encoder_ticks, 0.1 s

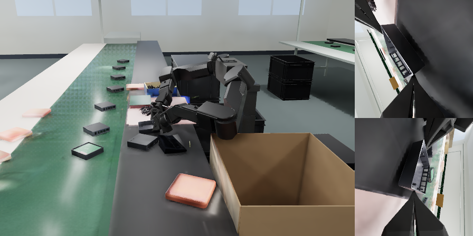R joints -72 25 94 -104 -5 17 32, 445 67 38, 51 68 -54, 44 33 83, 0. L joints 52 -60 -62 114 -23 -42 -2, 439 202 32, 57 -52 -64, -39 52 -76, 0. Camera 475 1723 650, -10 -93 -34, -99 10 0
1223,2335,3122,867,1991,2239,2408,0,2635,1360,1342,3344,1787,1574,2022,0

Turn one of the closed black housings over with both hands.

1226,2331,3097,880,1883,2258,2397,0,2650,1382,1365,3339,1909,1522,1977,0
